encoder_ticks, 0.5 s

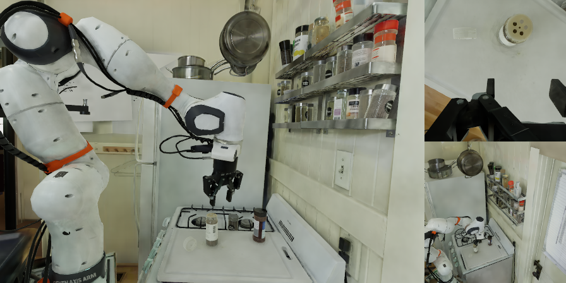R joints -12 -25 4 -148 15 123 66, 400 -10 226, 4 20 -98, 99 11 6, 60. Camera 76 -599 473, 43 90 -8, 90 -43 5
1914,1761,2094,361,2223,3443,2800,60

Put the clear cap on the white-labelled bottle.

1924,1892,1907,311,2419,3356,2505,54
